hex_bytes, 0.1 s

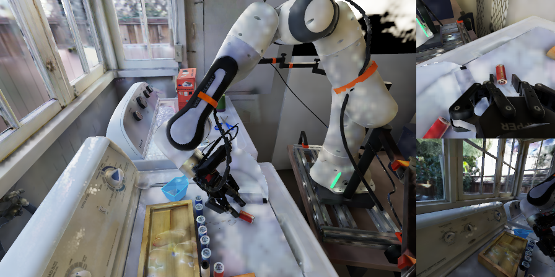R 94 521 413, 71 57 -41, -51 1 -86, 43. Camera 558, 0 54 84, 100 0 0

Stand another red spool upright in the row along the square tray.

800800815800800800823
